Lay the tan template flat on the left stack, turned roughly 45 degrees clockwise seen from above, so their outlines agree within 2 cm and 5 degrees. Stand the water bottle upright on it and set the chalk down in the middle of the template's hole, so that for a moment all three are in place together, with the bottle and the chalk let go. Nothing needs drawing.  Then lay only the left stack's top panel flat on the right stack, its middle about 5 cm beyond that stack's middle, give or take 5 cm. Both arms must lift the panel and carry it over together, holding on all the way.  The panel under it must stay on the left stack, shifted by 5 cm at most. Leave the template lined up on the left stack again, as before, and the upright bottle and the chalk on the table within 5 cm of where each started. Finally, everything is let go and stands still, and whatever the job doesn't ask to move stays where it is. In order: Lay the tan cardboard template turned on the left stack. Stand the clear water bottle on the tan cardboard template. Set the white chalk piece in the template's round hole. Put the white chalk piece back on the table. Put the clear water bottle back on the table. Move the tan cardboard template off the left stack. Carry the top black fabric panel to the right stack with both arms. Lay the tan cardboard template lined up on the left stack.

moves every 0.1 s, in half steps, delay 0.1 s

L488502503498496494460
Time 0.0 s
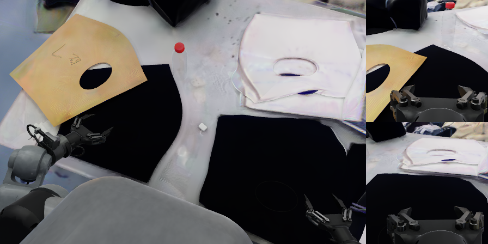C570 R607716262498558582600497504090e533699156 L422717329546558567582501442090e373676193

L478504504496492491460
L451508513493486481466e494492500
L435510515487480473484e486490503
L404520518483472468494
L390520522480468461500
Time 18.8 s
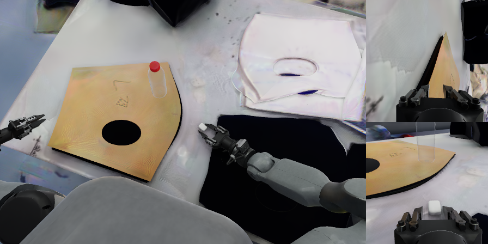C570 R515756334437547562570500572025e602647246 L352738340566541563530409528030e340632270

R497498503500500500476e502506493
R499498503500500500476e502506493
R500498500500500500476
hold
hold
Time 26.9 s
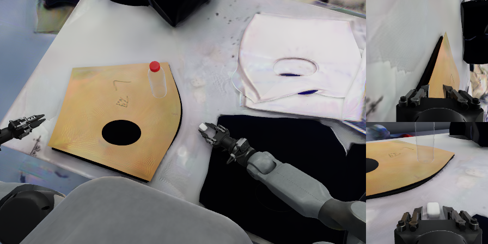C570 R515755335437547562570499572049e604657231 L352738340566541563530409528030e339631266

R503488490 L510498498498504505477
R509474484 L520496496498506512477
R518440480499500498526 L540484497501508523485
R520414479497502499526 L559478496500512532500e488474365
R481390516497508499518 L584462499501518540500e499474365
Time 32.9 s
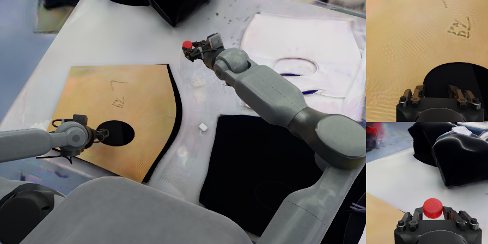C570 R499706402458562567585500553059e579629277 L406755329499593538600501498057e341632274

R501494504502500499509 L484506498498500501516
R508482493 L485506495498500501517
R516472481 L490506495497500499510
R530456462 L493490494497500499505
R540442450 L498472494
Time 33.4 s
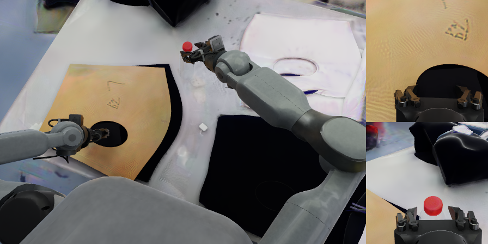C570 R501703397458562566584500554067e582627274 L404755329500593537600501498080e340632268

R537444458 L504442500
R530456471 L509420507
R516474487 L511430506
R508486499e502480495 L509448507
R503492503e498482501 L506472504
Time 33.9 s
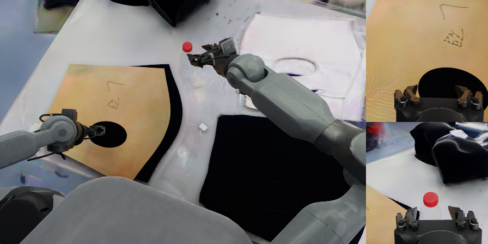C570 R507696390458562567585500553067e589623267 L404741328499593536600501499080e337634257

R501494502 L504488505
R498492501 L501496502
R496492501 L501496502
R498494501 L501496502
R498496501 L501496502
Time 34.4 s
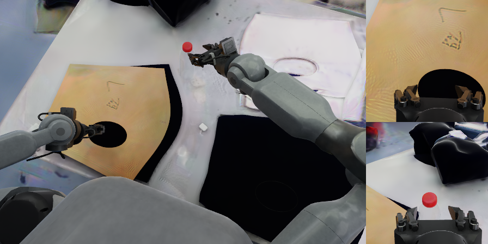C570 R507695390459562567585499553067e589621267 L404740329500593537600501498080e337634256

hold
hold
hold
hold
L490498497502498495465
L481496495503494490465
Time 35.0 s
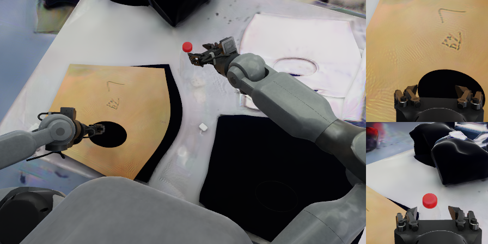C570 R507695390459561567585499553067e589621267 L404739329501593538600499498070e337634250

L461496487505486479475
L445494487506482472492
L417494479507474463500e520476353
L406490479508470454500e530462364
L387492474508468454500
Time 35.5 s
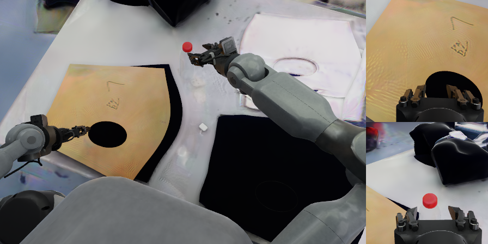C570 R507695390459561567585499553067e589621267 L391737325523586545594468514045e340632223

L385490474510468453500
L384492472507466452500e524478446
L386494472507466452500e512478476
L383506471508466454500
L384516466507466452500
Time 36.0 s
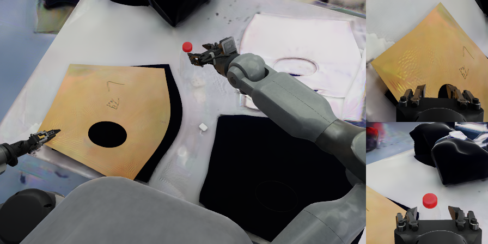C570 R507695390459561567585499553067e589621267 L369732320543567560566431529045e345629208

L387524469507468452500e486524531
L386532472507468452500e477532552
L415562482502476467500
L444586494500482478500
L481572512501492487500e487554559
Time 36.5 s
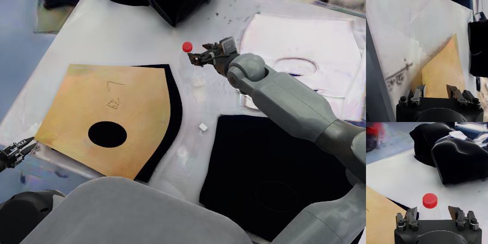C570 R507695390459561567585499553067e589621267 L346742316549542576523409535045e343640215

L494558513e486526557
L503540507
L503528501
L501514502e493496520
L500506500e492490518
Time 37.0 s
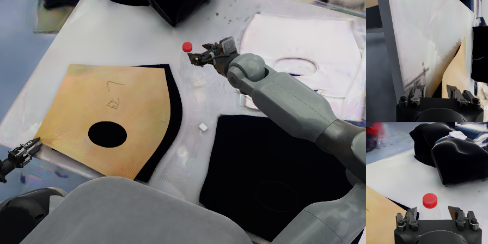C570 R507695390459561567585499553067e589621267 L346751318548541577521409535045e342647223

L499504496
L497504493
L498502494
hold
hold
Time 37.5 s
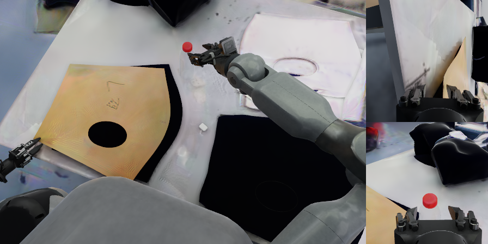C570 R507695390459561567585499553067e589621267 L346751318548542577522409536045e341647225

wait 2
L505502507
L510502513
L515502522e491486525
L520502524e489484532
L523502519
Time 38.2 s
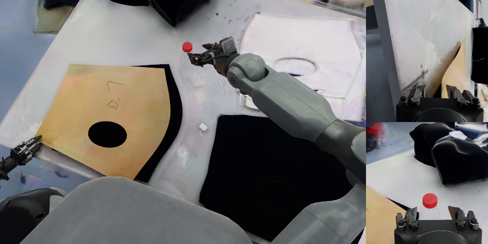C570 R507695390459561567585499553067e589621267 L348751322548541577522409535044e340645228

L517502515
L509502505498500501483
L501502497501500502483e493486520
L498498494500500500471e492484524
L499502492498502501480
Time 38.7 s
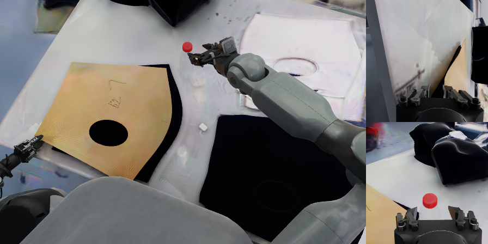C570 R507695390459561567585499553067e589621267 L349752323548542577522409536023e339643232

L497500493500500500477
L498500494500500500486
L498492494505500496491e499498513
L499482496510500494491e499504513
L497466499521500488491
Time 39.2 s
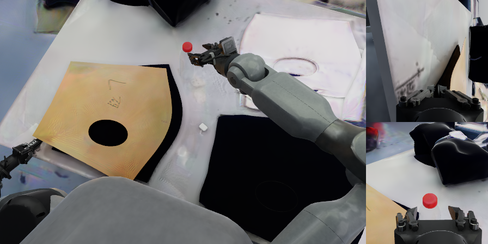C570 R507695390459561567585499553067e589621267 L349749322549538579520407532009e339644233

L499450503529500482492
L496450501531498481494
L497450503533500481495
L496464501524500484500
L494478502515498490500
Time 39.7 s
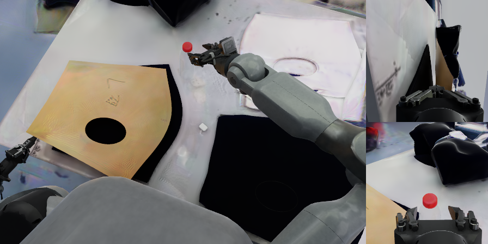C570 R507695390459561567585499553067e589621267 L349737321553508584504400507002e341653231

L499486503509498494500
L501496504
hold
L501498504
L501498504
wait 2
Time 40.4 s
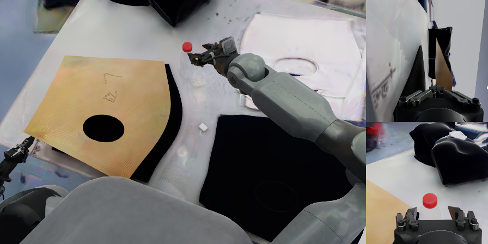C570 R507695390459561567585499553067e589621267 L349735322553503585502400503002e342656230

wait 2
L499500509500496500499
L500500517500492500499
L501498530500484500499
L503498540500478500499
L506496554502470499499
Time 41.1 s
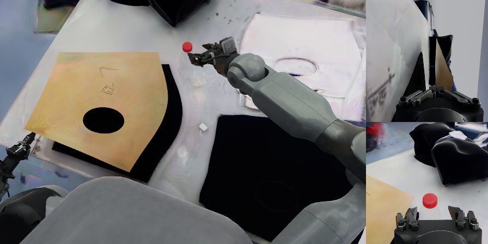C570 R507695390459561567585499553067e589621267 L348736328542504591502400504002e343657227

L506496564502464499499e519516454
L509494567501464497499e523526454
Re496488501 L509488572504462499499
Re496486501 L511486577504462499499
L512490575503462497499
